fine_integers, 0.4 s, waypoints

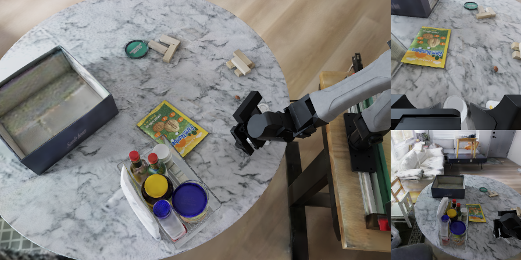R 356 26 38, 60 -38 -71, -53 -85 1, 64. Camera 468 454 905, 4 -46 -89, -100 -7 -1
35597,2593,3808,26159,-7468,10776,6404

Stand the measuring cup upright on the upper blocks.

35598,2589,3895,26165,-7472,10772,4715
